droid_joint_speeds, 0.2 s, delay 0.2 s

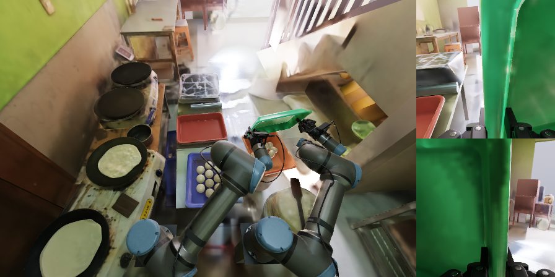R joints -127 -177 -43 46 159 -1, 713 -624 180, 85 52 6, 52 -85 10, 18. L joints -133 -159 -77 41 135 -6, 641 -292 175, 99 3 -16, 2 -100 -8, 22. Camera -122 0 1053, 62 -1 -79, -2 -100 -1

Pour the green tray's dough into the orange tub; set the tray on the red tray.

[0.12, 0.82, -1.12, -1.07, -0.30, -0.97, 1.00, 0.20, 0.63, -0.51, -0.82, -0.43, -0.43, 1.00]
